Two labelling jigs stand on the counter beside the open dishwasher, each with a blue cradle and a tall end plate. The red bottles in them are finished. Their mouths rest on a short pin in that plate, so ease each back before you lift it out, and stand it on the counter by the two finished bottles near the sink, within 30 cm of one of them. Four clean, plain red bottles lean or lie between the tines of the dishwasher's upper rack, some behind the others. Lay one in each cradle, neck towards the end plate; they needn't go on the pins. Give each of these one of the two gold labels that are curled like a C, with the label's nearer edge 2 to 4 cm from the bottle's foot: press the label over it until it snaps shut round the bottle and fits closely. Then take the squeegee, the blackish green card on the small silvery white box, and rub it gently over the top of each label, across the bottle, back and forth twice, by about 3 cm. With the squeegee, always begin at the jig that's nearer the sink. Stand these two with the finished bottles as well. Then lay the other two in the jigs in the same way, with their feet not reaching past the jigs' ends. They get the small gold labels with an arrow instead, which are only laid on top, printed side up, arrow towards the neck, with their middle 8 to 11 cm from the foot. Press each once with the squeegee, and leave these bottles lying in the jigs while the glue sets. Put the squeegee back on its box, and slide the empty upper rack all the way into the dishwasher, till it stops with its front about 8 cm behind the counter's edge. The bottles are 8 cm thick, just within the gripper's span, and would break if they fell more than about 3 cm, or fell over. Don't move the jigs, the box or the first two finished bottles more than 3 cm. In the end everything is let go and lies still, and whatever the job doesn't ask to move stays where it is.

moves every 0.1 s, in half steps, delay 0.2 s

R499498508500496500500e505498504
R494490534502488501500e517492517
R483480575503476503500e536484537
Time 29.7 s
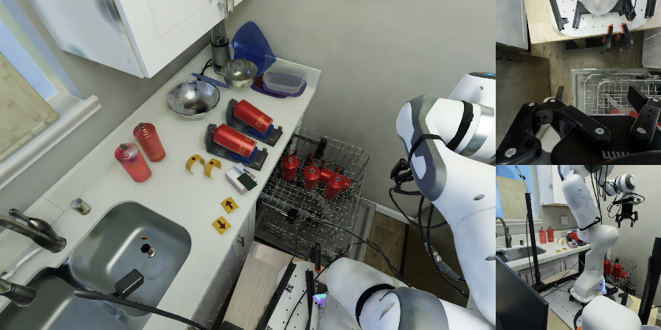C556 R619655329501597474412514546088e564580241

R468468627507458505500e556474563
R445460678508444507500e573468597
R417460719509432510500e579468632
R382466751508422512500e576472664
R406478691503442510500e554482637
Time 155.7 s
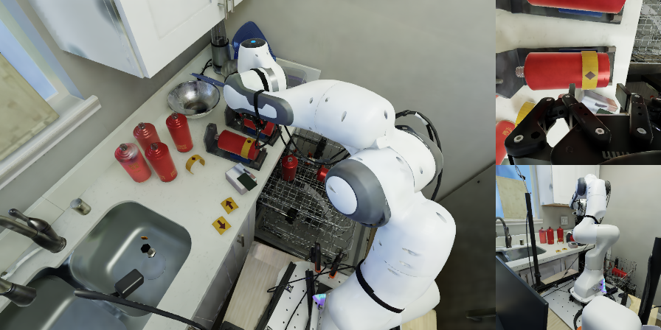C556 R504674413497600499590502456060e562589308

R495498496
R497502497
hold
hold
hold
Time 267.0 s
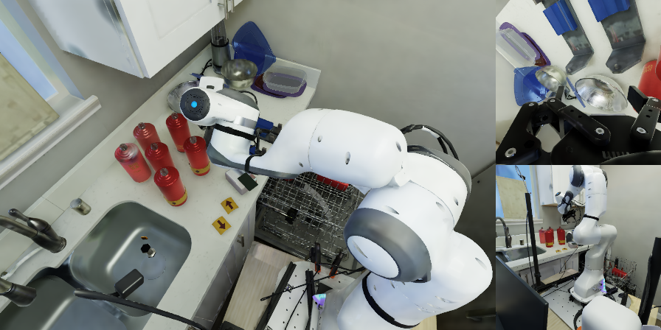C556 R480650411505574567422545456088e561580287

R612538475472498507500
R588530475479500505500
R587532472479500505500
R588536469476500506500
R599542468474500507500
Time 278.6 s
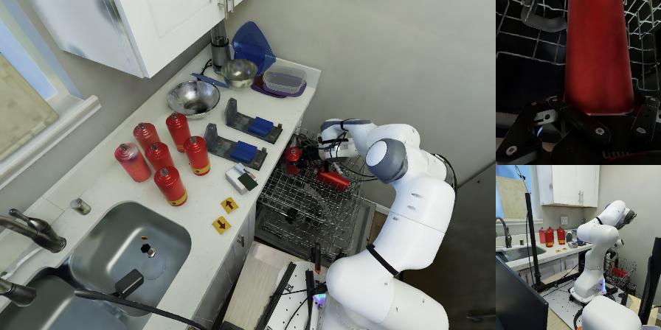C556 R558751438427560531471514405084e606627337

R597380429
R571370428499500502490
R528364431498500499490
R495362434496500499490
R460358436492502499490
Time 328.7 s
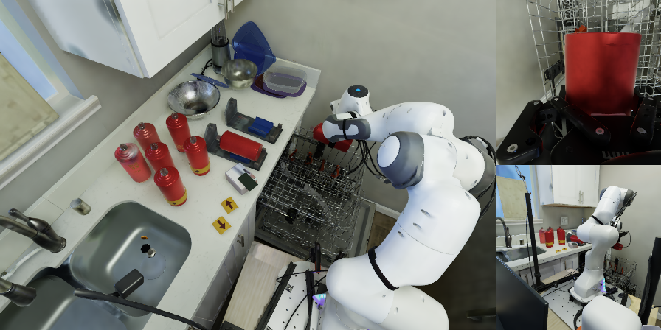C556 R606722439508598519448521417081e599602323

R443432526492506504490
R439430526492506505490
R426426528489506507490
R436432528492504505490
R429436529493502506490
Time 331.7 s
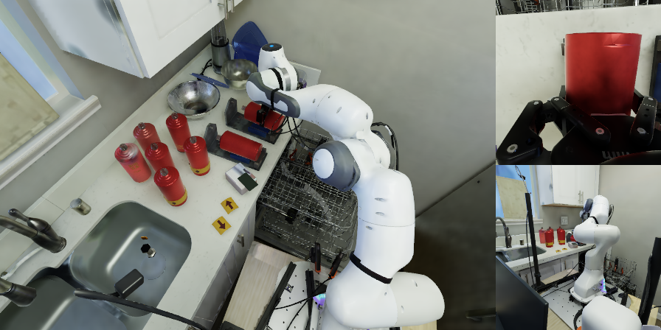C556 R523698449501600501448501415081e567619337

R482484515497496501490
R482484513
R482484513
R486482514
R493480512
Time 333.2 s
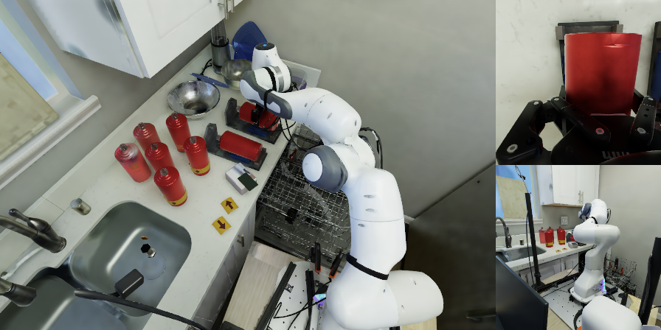C556 R518699450500600499449500414081e562626340

hold
hold
hold
hold
hold
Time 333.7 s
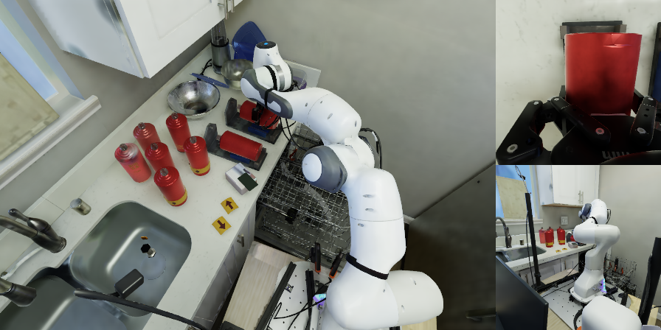C556 R518698451500600500450500414081e562627340

hold
R501510498
R501518498
R501524498
R501524498
R498524499
R497522501
R497522503
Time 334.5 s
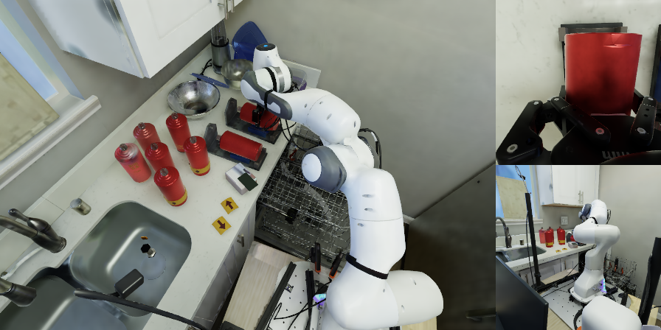C556 R519700450501600499450499414081e562628340

R499524504
R499522504
R499518504
R499512504
R499508504
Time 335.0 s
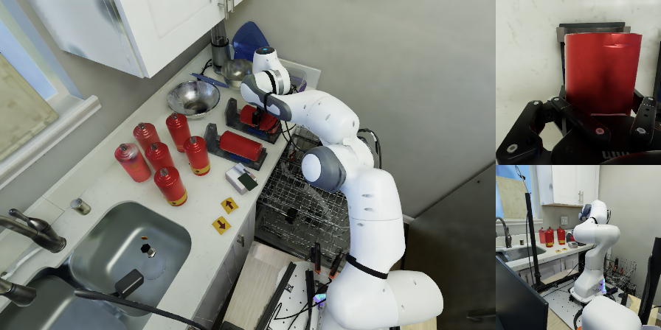C556 R519703450501600498450499413081e563628341

R499506504
R501504503
hold
R503496497
R501494496
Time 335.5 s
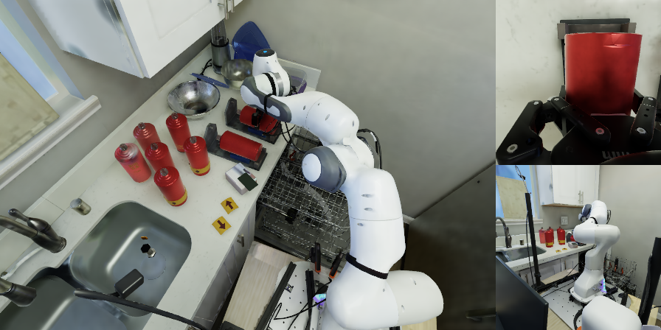C556 R518705451500600500450500413081e563628341

R498494493
R498494495
R496494494
R497496497
hold
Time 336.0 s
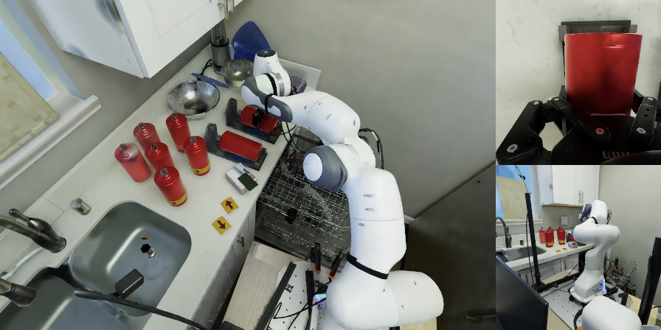C556 R519705451500600500450500413081e563627340

hold
hold
R501502503500500500514
R499500502500500500507
R499500502500500500507
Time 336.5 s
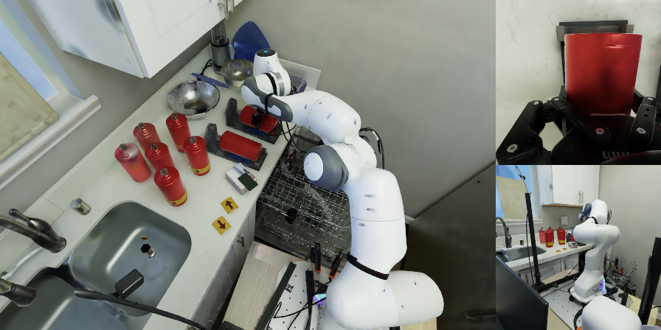C556 R519705451500600500450500414081e564627340

hold
R501486498
R502468494
R512434490
R521404482
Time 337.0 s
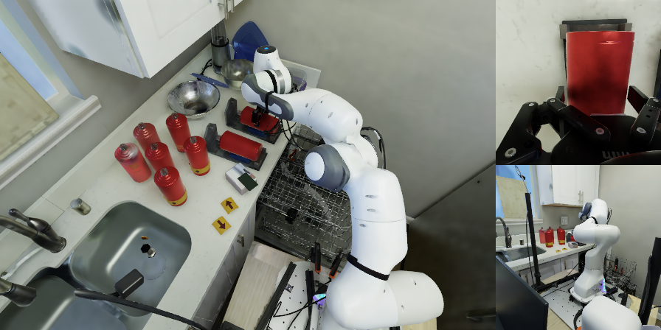C556 R518701451500600502450501414088e564625340

R536382471
R545372464
R553370456494498500500
R556370452494496500500
R541418460492496499500
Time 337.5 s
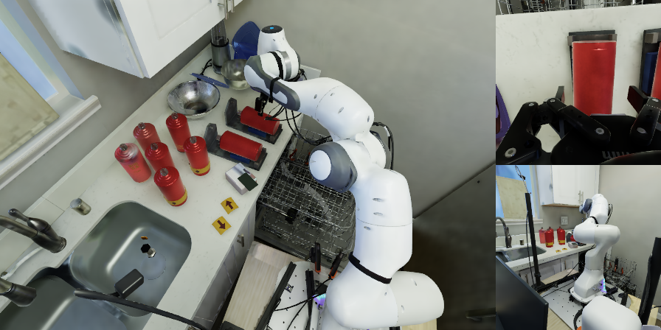C556 R523680450500600503448503415088e565618336

R525464467492494499500
R511504476492494499500
R502524482491492501500
R503526486491494501500
R502520488493494502500
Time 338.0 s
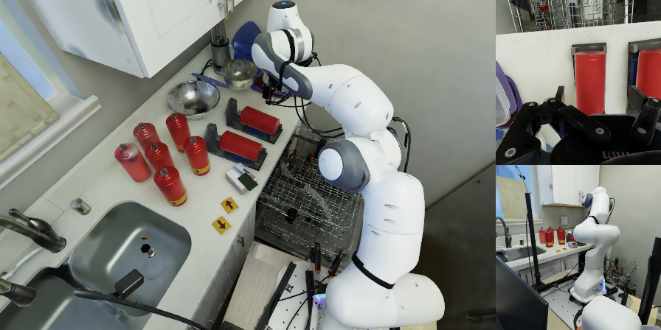C556 R529664446500600504447504416088e568611332

R503514492494494500500
R502508494
hold
hold
R498502506
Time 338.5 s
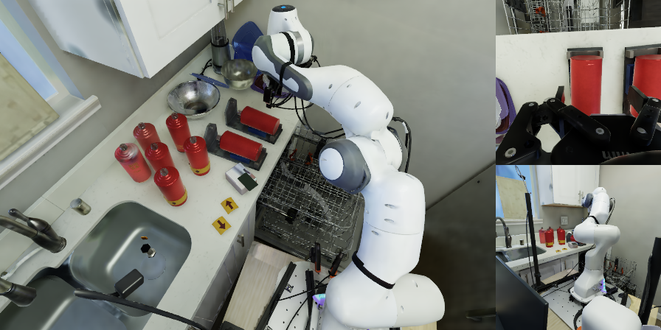C556 R529667444501600500449500414088e568611332

R498500506
R498500506
R498498506
R498498506
R498498506
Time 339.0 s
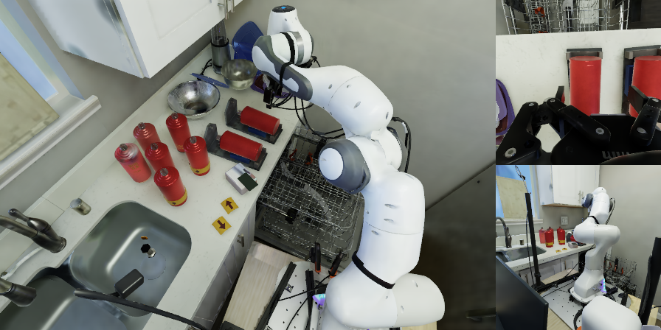C556 R529667444501600500450500414088e568611332

R497500503
hold
hold
hold
hold
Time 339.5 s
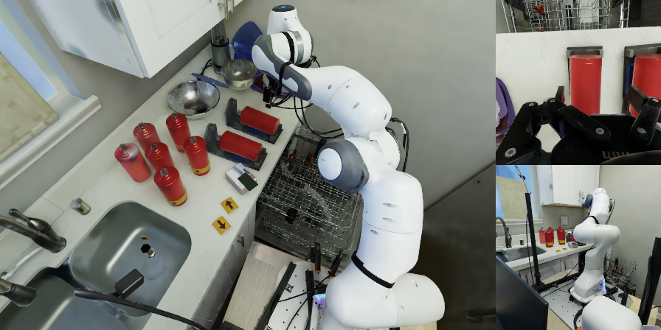C556 R529667445500600500449500414088e568612333

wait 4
R495496496502498501500e502492494
R477490487500492504500e502484488
R449482470501484509500e502468477
R415470447501472513500e503450463
R382460420503460516500e506428444
R359452392506452517500e508410426
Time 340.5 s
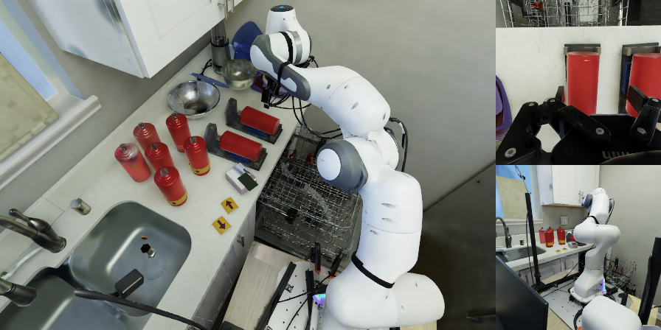C556 R525667443498600499453498412088e567611332

R344452361508444518500e509394407
R341458330509438516500e511386389
R348472301510434514500e513382373
R361490276511432510500e512382357
R381514258513432505500e511388342
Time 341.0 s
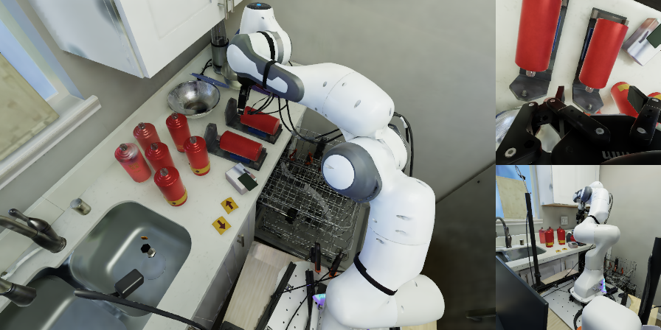C556 R494657424485599498486495401088e565600323

R406542246515432499500e507396332
R439570245517436495500e502408322
R471598255517440489500e498420316
R507620272518448485500e492434314
R536634298521454482500e489450317
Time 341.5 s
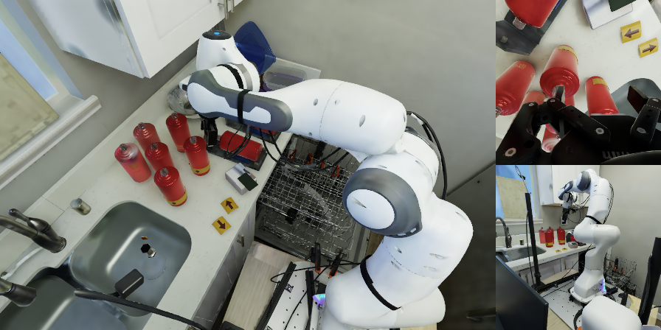C556 R465658380480598492531498405088e564586302

R558636325521460482500e489462321
R581630357522466480500e488474329
R596626390522472480500e484484343
R599616422522480480500e480494358
R592596449521486484500e481500380
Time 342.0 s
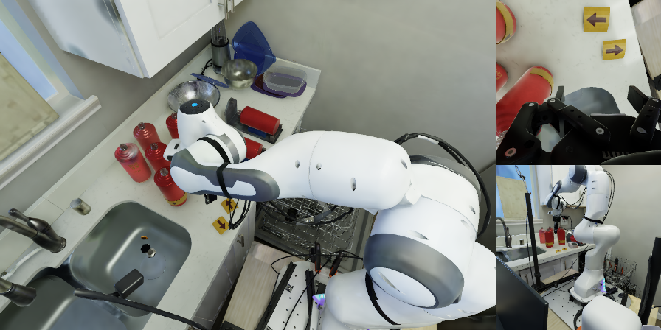C556 R464676345489599490558498418088e562578281

R574568474519492488500e484502405
R553542494518496492500e487504427
R536524507515498495500
R524516509511500498500
R518514509511502500500
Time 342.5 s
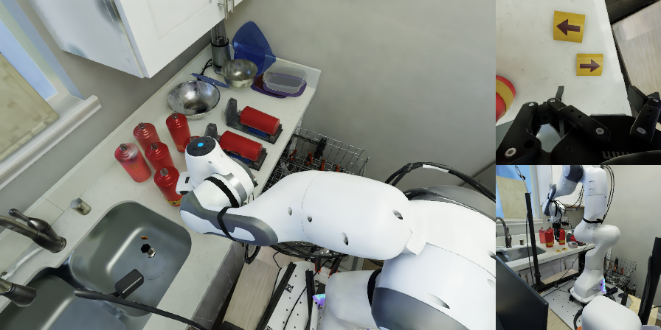C556 R475691332499600495566497425088e561577267

R516514508511502500500
R517514506511502500500
R518512504510500497500
R514508503507500498500
R508502503
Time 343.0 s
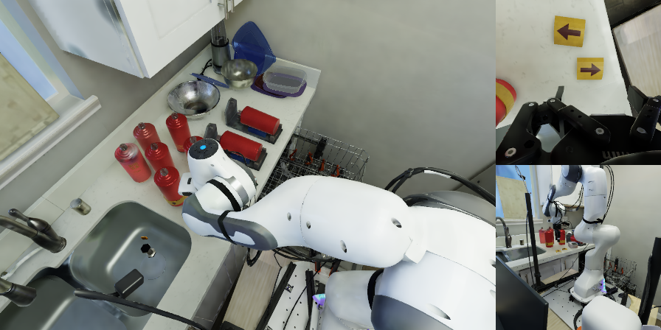C556 R477693333499600498566499425088e560577264

hold
hold
R494498500
R494500498
R494500498
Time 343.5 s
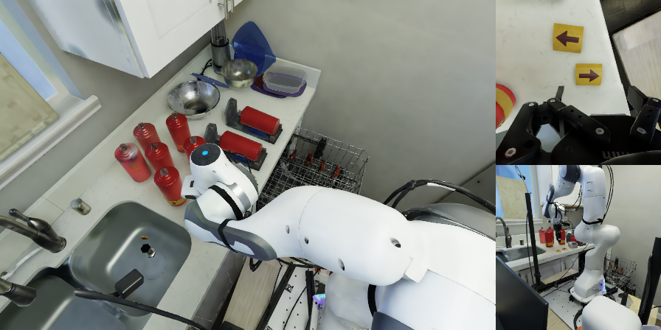C556 R479693334500600501566501425088e560578260

R494500498
R494500498
R494500498
R494500498
R494530498497500501480
R492558497497500501480
R494578498498502499483
R499582497499504497493
R499574497
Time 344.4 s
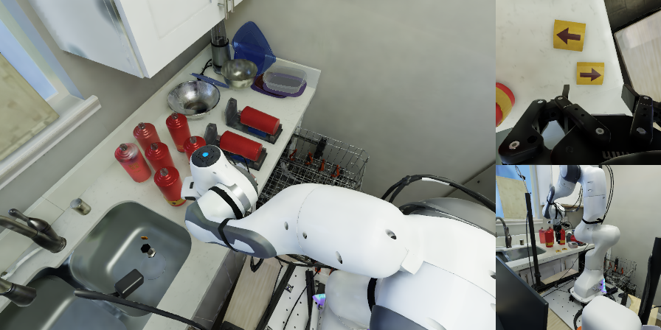C556 R478696334499600501567501426071e560578264

R495560496
R494550498
R493542495
R495532496
R497528497
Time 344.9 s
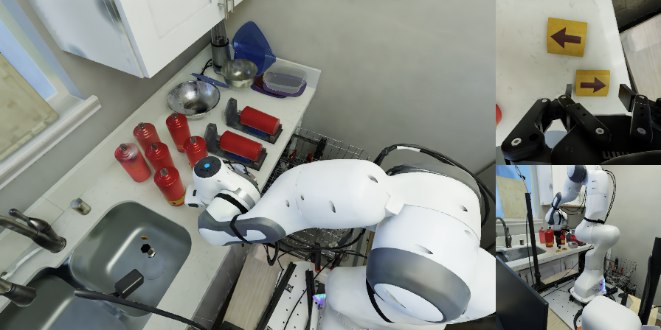C556 R478708334500600500567500426068e562578279

R499526497
R502526501
R502528501
R503528499
R501522496
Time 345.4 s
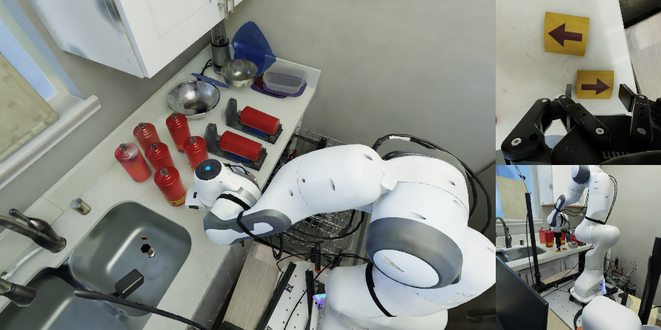C556 R478711334500600499567500425068e564579287

R500516496
R499512497
R501508498
R501508498
R502506501
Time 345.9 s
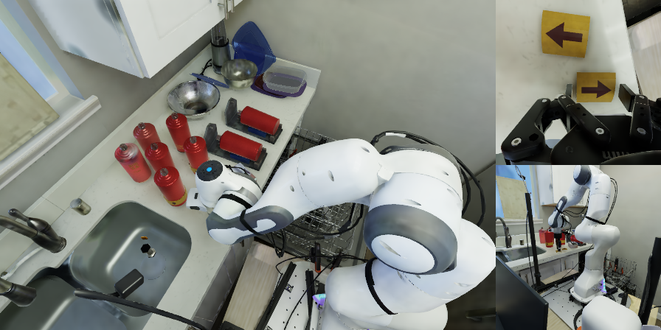C556 R478714333499600498566499425068e564580291

R503506499
R503504499
R502504501
hold
hold
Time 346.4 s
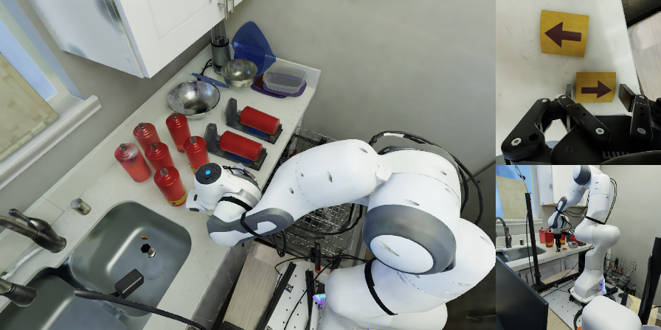C556 R477714333500600500566500424068e564581291

hold
R500500500499500502472
R501498498499500502472
R501500498500500500475
R501498498498500499485
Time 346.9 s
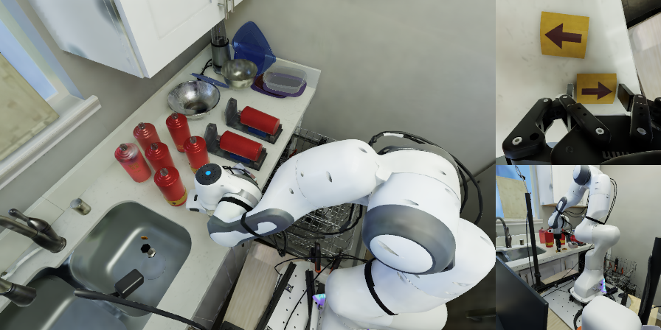C556 R478715333500600501565501424060e564580291

R501498498498500499485
R501498498498500499485
R501466498
R501432498
R504400501
R512378509507496494490
R516370508510494491490
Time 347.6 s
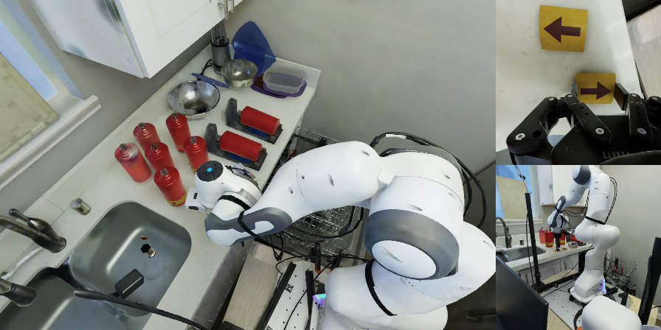C556 R476711332496600497564500423055e563580287

R518368504512494492490
R515400499509494493490
R513434494505494493490
R512466492500494496490
R512484490495496496490
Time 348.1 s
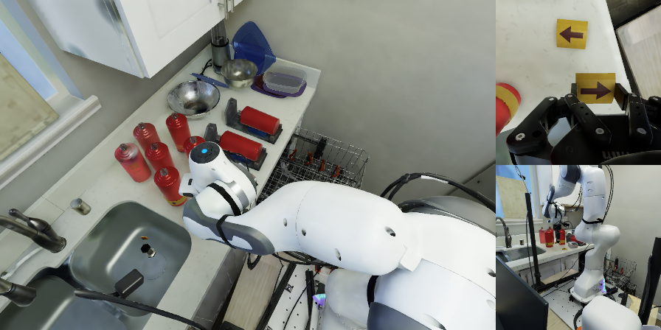C556 R476693335498600501564502423055e559578262

R510490489494496498490
R509492488492496497490
R506492489496496499490
R501492492
R499492497
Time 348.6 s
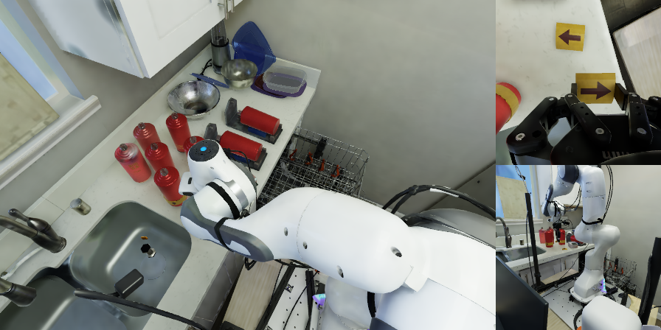C556 R478690334499600501565501424055e559578258

R500496500
hold
hold
hold
hold
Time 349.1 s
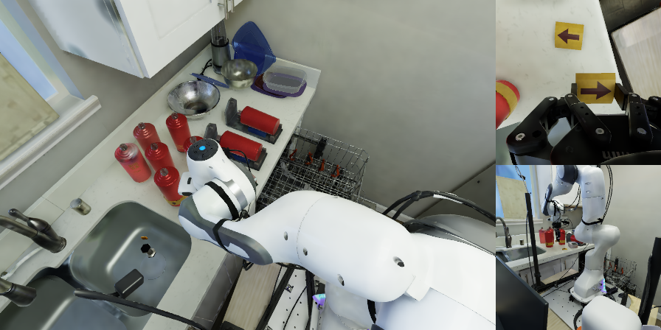C556 R478689333500600501565501424055e558578257

R503502516498516499490
R506502534498532499490
R509500550498548499490
R508500560498556499490
R505500562496558499490
R502502563496558499490
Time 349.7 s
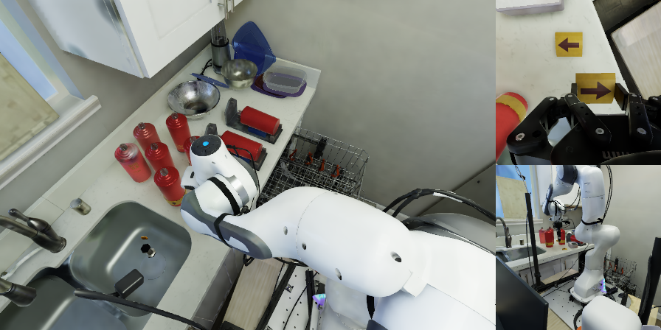C556 R479689336500600501557501418055e558578257

R499500561496558500490
R498500563496558500490
R496498563497558501490
R496496563497560501490
R494494562497560503490
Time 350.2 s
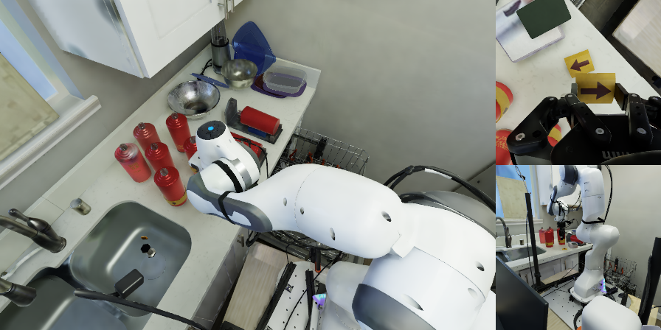C556 R482689348501600501522500402055e558578267

R492492561496560505490
R490492560495560507490
R488492562495560509490
R490494562495560509490
R490496560495558507490
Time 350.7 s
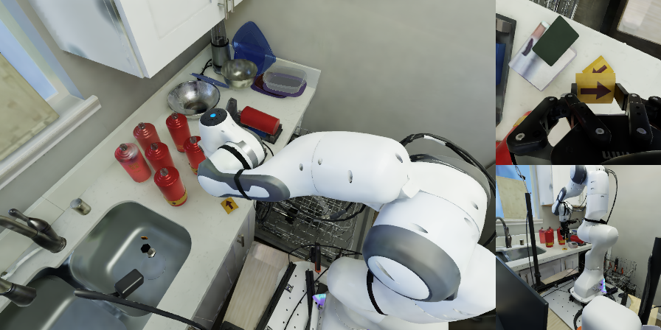C556 R485689359503600501486502401055e565578283

R491498559496558505490
R492498561497558503490
R494498562497558501490
R493500564498560499490
R495502564498560499490
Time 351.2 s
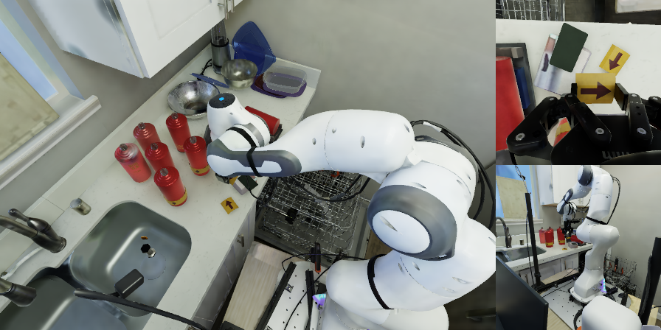C556 R486688370500600499453499412055e570581295

R495504564498560499490
R497506565497560501490
R497508567497560501490
R498510568498558499490
R498512568498558499490
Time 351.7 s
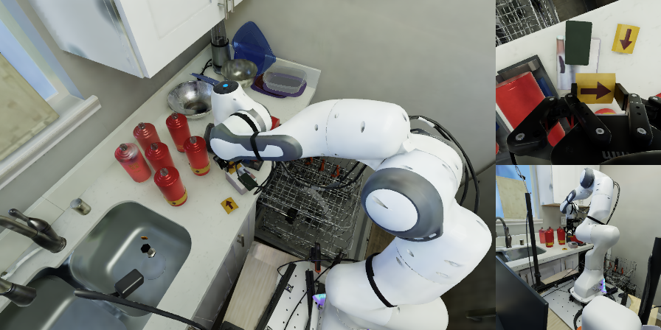C556 R488686380500600498425498434055e571584303

R498512568498560499490
R498514568498560499490
R500514568499560497490
R500516568499560497490
R500518568497560497490
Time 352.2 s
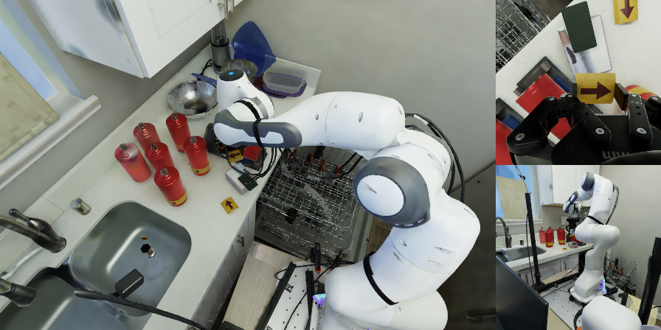C556 R489685391498600498407497464055e571588309

R500520568497560497490
R502520569497560497490
R502522569497560497490
R504524570497560497490
R504524570497560497490
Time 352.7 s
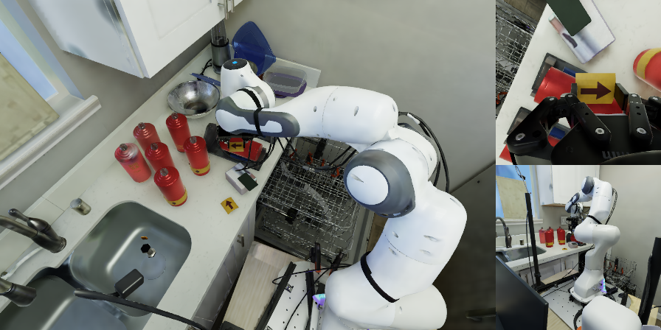C556 R491684402498600498400497499055e569592314

R500526553497544497490
R499530549497540497490
R500532545497538497490
R501532543498538495490
R501538537498530495490
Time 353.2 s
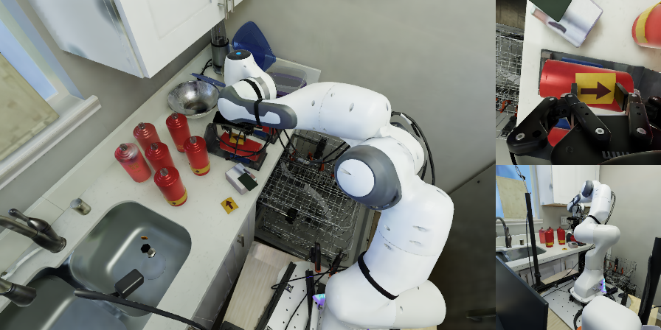C556 R492683410496600498403497525055e568595319

R500544530500524496490
R500546523500518496490
R500548517500512496490
R498550516500510496490
R499552515500508496490
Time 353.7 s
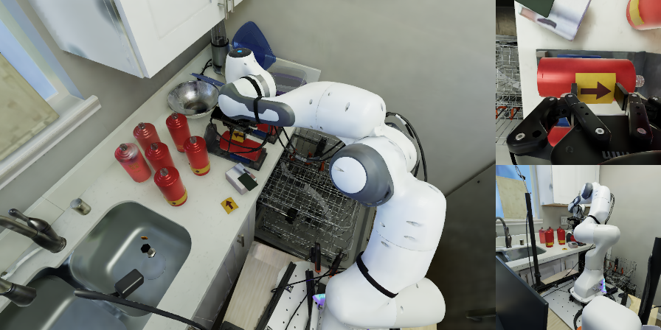C556 R492684414496600497408498539055e567598321

R498548516501508496490
R498544516501506496490
R496538516501506498490
R496536516503506499490
R496534516503506499490
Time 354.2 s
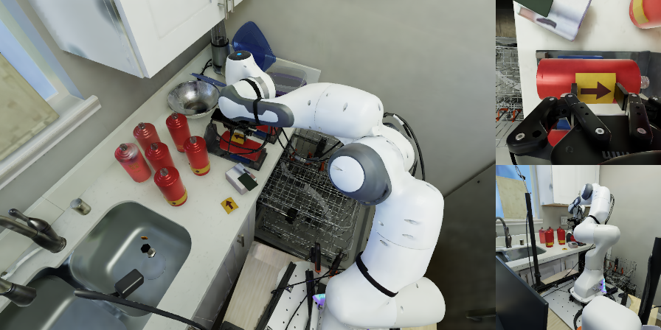C556 R493686414497600496409499540055e567599322

R496534516503506499490
R494532515
R494524511
R495512507
R499504502
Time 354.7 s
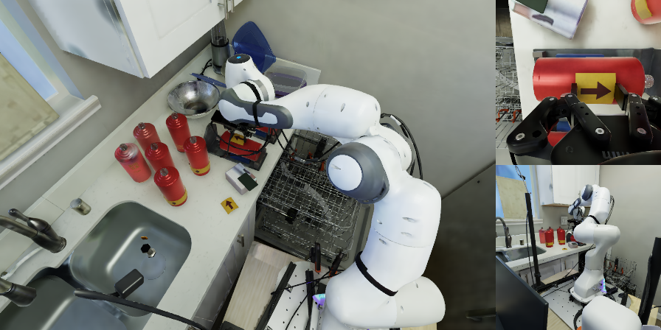C556 R493690416498600497409499542055e566600324

R500504500
R500504500
R500504500
R500504500
R501504498
R501504498
R501504498
R501504498
R501504498
R501504498498500499519
R501504498498500499519
R501504498498500499519
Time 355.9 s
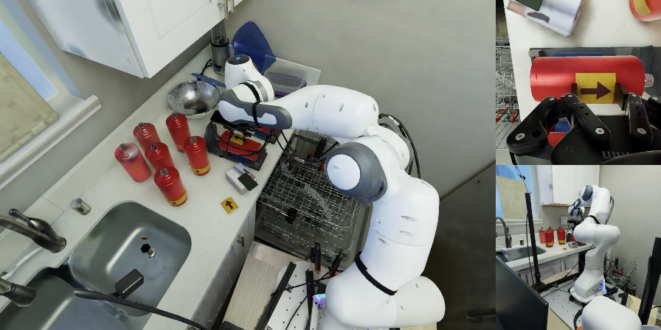C556 R492690416497600498410499543055e566601324

R500500500500500500510
R498460499
R498424499
R501392498
R505366493
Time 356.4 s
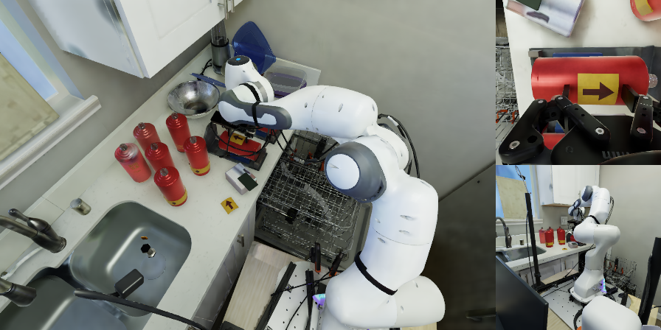C556 R492691417497600498410499543074e566601324

R507386488
R506416483
R505448481
R506468479494498500500
R506474479494498500500
